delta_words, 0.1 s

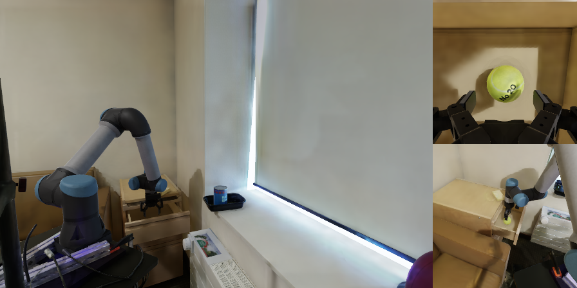R -415 635 1324, 0 100 0, -90 0 -44, 78. Camera 531, 0 13 99, 100 -1 0

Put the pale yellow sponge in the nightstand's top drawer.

R right 2 up 85 away 11 cw 4 close 1
